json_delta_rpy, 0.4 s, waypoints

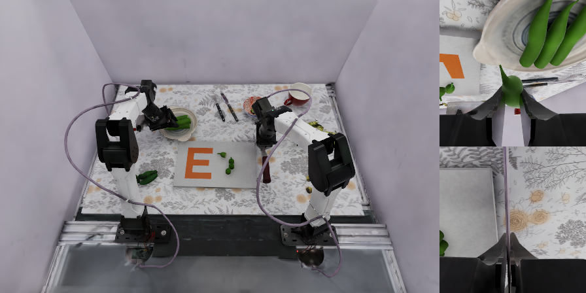R 335 -152 76, 30 1 -95, -2 -100 -1, 2. L 439 221 92, 13 -28 -95, 97 24 6, 16. Camera -198 2 934, 53 2 -85, 2 -100 -2

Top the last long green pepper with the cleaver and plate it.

{"right": {"position": {"x": -0.6, "y": -8.9, "z": -26.3}, "rotation": {"roll": -1.2, "pitch": -1.0, "yaw": 0.5}, "grip": 0.00}, "left": {"position": {"x": 17.5, "y": 12.4, "z": -21.3}, "rotation": {"roll": 1.2, "pitch": 0.0, "yaw": -0.5}, "grip": 0.00}}
